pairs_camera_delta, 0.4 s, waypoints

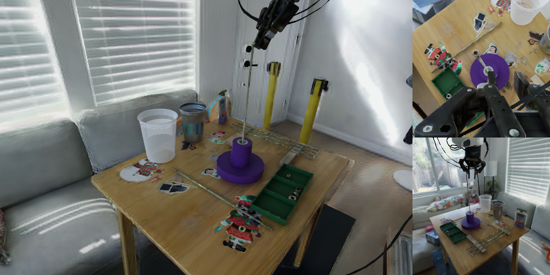R 131 -226 577, -43 87 24, -22 -36 91, 28. Camera 424, 2 -88 -48

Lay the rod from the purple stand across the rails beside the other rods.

position x=-2 y=+72 z=+22 rotation rx=-12.5 ry=-24.9 rz=+18.5 grip=+1
